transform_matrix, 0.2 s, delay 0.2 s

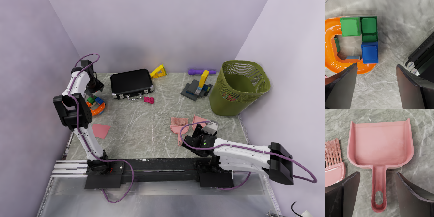R 178 -249 91, 83 -35 -44, -40 -92 -2, 56. L 444 419 119, 28 34 -90, 79 -61 2, 60. Camera -122 7 858, 52 -3 -86, -2 -100 2
right matrix: 0.396 -0.402 0.825 0.178 -0.193 -0.915 -0.353 -0.249 0.898 -0.019 -0.440 0.091; gripper: 0.056
left matrix: 0.540 0.793 0.283 0.444 0.717 -0.609 0.339 0.419 0.441 0.020 -0.897 0.119; gripper: 0.060

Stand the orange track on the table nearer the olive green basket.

right matrix: 0.439 -0.239 0.866 0.202 -0.079 -0.971 -0.228 -0.223 0.895 0.032 -0.445 0.117; gripper: 0.071
left matrix: 0.540 0.802 0.255 0.441 0.728 -0.597 0.336 0.430 0.422 0.004 -0.906 0.078
